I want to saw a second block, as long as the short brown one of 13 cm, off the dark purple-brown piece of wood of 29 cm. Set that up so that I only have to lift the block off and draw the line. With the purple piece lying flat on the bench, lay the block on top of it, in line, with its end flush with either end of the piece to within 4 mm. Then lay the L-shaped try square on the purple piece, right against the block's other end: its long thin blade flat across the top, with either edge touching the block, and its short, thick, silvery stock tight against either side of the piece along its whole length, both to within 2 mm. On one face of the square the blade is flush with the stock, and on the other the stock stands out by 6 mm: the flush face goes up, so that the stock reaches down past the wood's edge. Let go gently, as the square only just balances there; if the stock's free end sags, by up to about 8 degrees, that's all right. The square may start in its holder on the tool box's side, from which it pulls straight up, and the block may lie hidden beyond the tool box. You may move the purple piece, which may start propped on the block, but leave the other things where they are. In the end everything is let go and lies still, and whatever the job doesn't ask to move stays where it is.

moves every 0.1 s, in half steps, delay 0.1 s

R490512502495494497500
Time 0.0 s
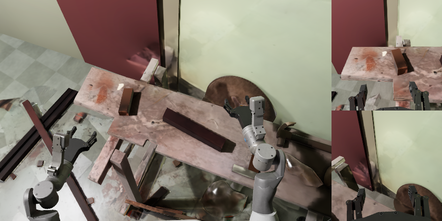C562 R559721381483524596599500517073e575748252 L420726353523527593597501475072e412745221

R478522505492486491500
R459542509485472485500
R445558510475460479500
R447562511472454475500
R450556513472450475500
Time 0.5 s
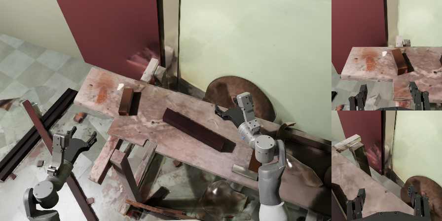C562 R547733382461543581589493546073e587741261 L420726353523527593597501475072e412745221

R457552509470450476500
R463546510471450478500
R471538510471454478500
R478534511471460478500
R482520510480472484500
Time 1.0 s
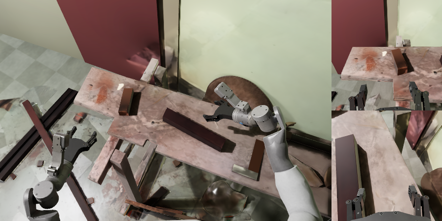C562 R535747382443571541558498582073e599721279 L420726353523527593597501475072e412745221

R488512509489482488500
R493506504494492493500
R499500504
hold
hold
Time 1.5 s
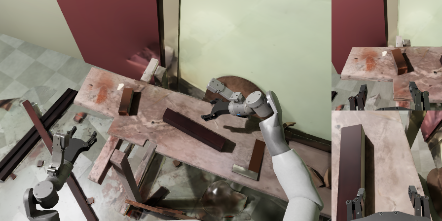C562 R534748384444576534551500586073e598714286 L420726353523527593597501475072e412745221

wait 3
R493504487
R487508476
R475516450498500502500
R469522429
R464532428498500502494
R462536438498500502494
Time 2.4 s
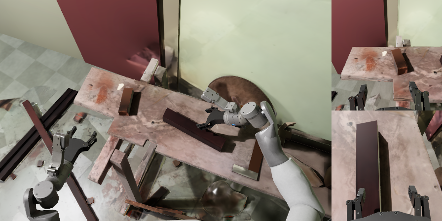C562 R527752372444576534552500585071e598720281 L420726353523527593597501475072e412745221

R467548468
R468556493
R473552506
R475546507
R483530506
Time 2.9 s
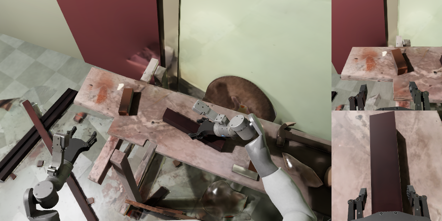C562 R520764370444575534552501585068e595727278 L420726353523527593597501475072e412745221

R490518502
R496508501500500502460e504496501
R498504500500500502460e508494500
R506502501500500498460
R504502499500500498460
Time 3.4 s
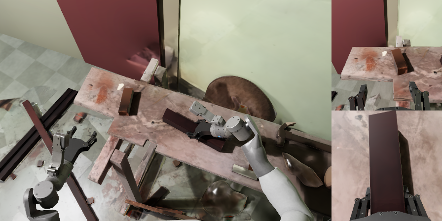C562 R518766370443575534552501585048e594727278 L420726353523527593597501475072e412745221

R504490499500500500460
R504480499500500500460
R502470502
R497462505
R497472505
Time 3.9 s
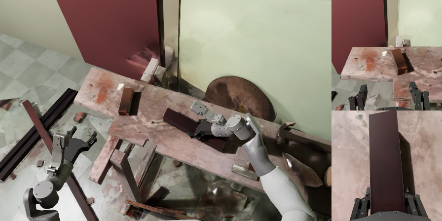C562 R519763369444576533552502585048e595726279 L420726353523527593597501475072e412745221

R498484502
R498490500
R498492500
R498492502
R498492502
R498494502
R498494502
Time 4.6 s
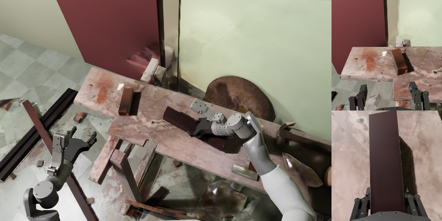C562 R519761370443575533552502585048e595725279 L420726353523527593597501475072e412745221

R498496500
hold
hold
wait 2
R503500495500494500490 L504502507494502493500
R504502489500486500490 L509506512487506488500
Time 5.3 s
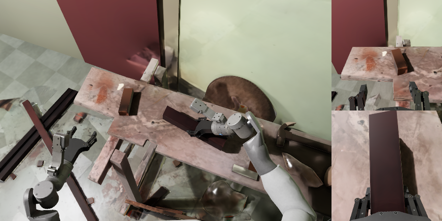C562 R518760369442575532550502586048e596724280 L420727353524529593597498475072e411744225

R510506479500472498490 L519510531476510483490
R512506471500460498490 L526514546466512476490
R518506470502458498490 L534520564467508480493
R518506470502458498490 L541528577468504486500e461458604
R517512474499462496490 L553540585469500496500e452442594
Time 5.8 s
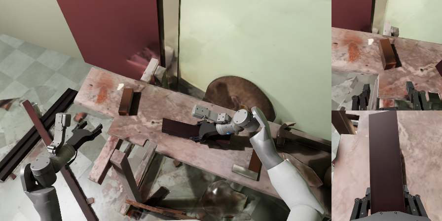C562 R520761361434574511517501599048e600718282 L429732365539546580592473471062e408740246

R514514481499470496490e505464522 L543558587468494511500
R506518489500484498490e507470515 L553558587470494523500
R509522496500494498490 L557556588469492529500e512434626
R506520499 L556550580471494535500
R502516500 L546544574476496540500
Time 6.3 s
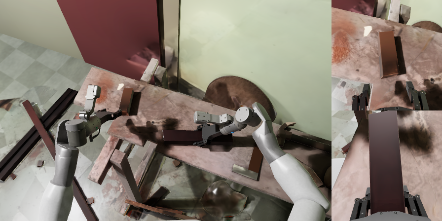C562 R522764358434575501502500600048e600712286 L439747385522572566597483485062e405728270

R499512496e505484505 L538528553484498530500
R499510496e509480506 L524516534488498521500e530456555
R506506501501500496520 L509506514494498509500e506466527
R502504500500500498520 L501498506
R502502500500500500516 L494500501
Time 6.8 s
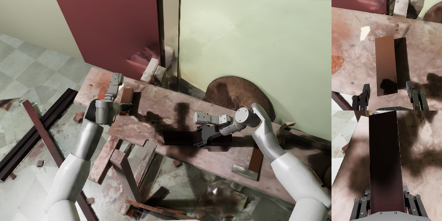C562 R522765358434575501502500600063e601710286 L446753394506582557599501488062e413717287

R503506497
R503506497
R502504498
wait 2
L500506508
L501512514
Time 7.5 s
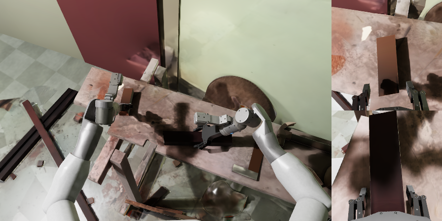C562 R522766358434575501502500600066e602710286 L445754395506582557599501489062e413715288

L505526525500502500494
L509536535500502500494e503466522
L507542533e507466523
L499542533
L503538526
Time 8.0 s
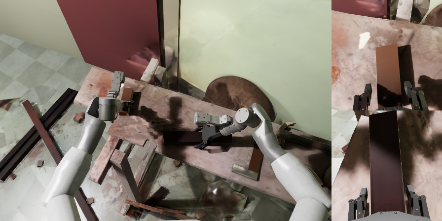C562 R522766358434575501502500600066e602710286 L446761402506581558599501488057e414711291

L507532521
L503518514
L503510505
L503504503500502500460
L504502501500502500460e495486503
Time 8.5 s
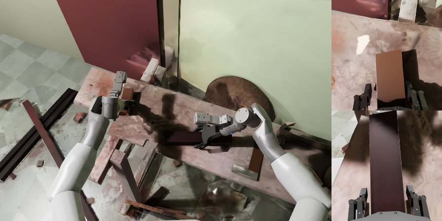C562 R522766358434575501502500600066e602710286 L447767406506582557599501488044e418709294

L504500501500500500460e495486503
L498500500500500502460
L498492500500500502460
L500482500500500500460
L504468499
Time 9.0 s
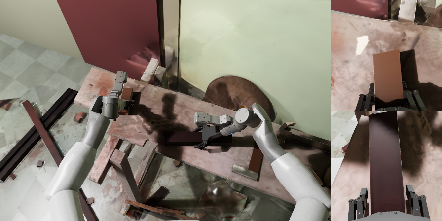C562 R522766358434575501502500600066e602710286 L447766406506582557599501488041e417708294

L502456502
L502460502
L502470502
L502484502e493480504
L502492502e495482503
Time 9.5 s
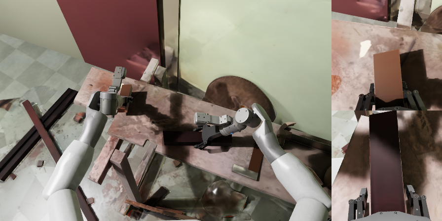C562 R522766358434575501502500600066e602710286 L447759406507582557599500487041e416705295

L498498502
L500500500
hold
hold
hold
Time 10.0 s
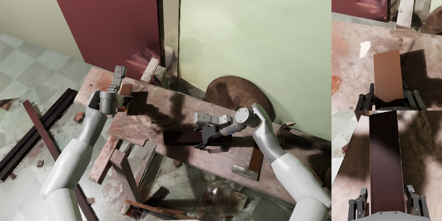C562 R522766358434575501502500600066e602710286 L447759406506582557599501487041e416704295

hold
hold
R506494501 L502492500
R513486501 L503484497500502500490
R529466500502498498500 L521474481500516500490
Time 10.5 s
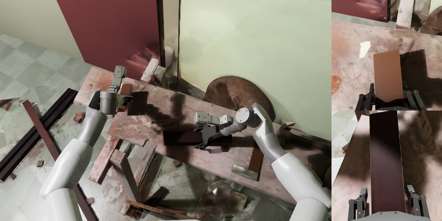C562 R523765358434575501502501600066e604708285 L447757406507582557599501487041e414703294

R541448501 L534468466500528500490
R558436496513490495500e546446484 L556470445498544500490
R569436487525482491500e556436476 L571474430497556503490e454450483
R576446482537470480500 L579478418497564503490e458440486
R572456474544460474500 L578478414499566504490
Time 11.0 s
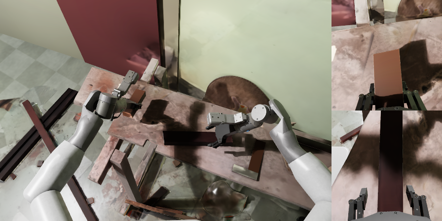C562 R538752354440580504488485598066e613699280 L464750391531583547584500446041e407696291

R566470474543454470500 L571482422498558502490
R567484478540452467500 L565484431498552500490
R567494480532448467500e524456477 L541490454500536500490
R573500478526448466500e519456482 L525494472500522502490
R586512482516446462500 L510498488500508502490
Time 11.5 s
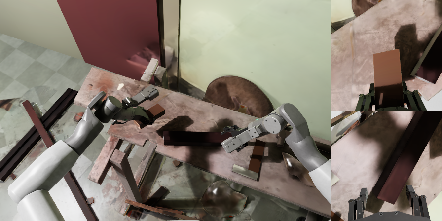C562 R557750348463592510439467572066e620689274 L478747376546583531556500417041e403687290

R592522479507446458500 L503498497
R588530481498452460500
R582534481492456461500e490450521 Le500486502
R563524491494470471500 Le502484502
R540512498494482481500
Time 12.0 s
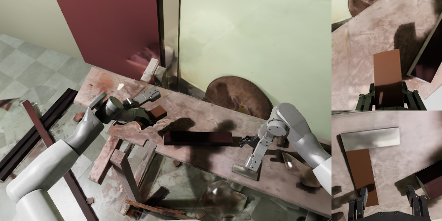C562 R578758342494600499408495539066e620682275 L478747375546583531556500417041e403685290

R518506500496492491500
R505500503
R501496504
R501496504
hold
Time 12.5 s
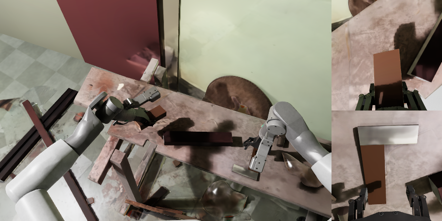C562 R580758342498600497407499536066e619680276 L478747375546583531556500417041e403685290

hold
hold
hold
L511502496500508500490
L522504489500516500490
L544508478500530500490
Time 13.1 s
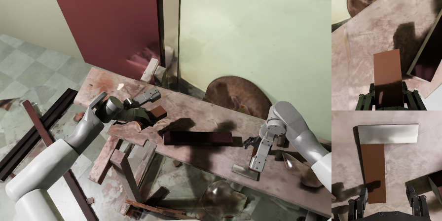C562 R580758342498600497407499536066e619680277 L480747374548583528551500414041e404684291

L561510471500540500490
L570512465500546500490
L572512462502548500490
L568514465502544500490
L565514468500542500490
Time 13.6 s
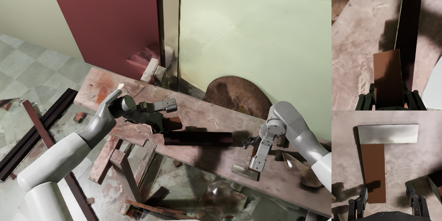C562 R580758342498600497407499536066e619680277 L498750365556582508513501401041e412682297

L550516475500528502490
L537518484500516502490
L526518486500508500490
L518520488e507520503
L510516492
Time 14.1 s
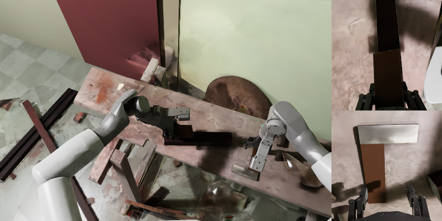C562 R580758342498600497407499536066e619680277 L506753361556583500498502400041e419682300

L510512492
L507510496
L505510497
L503508497
L502508498
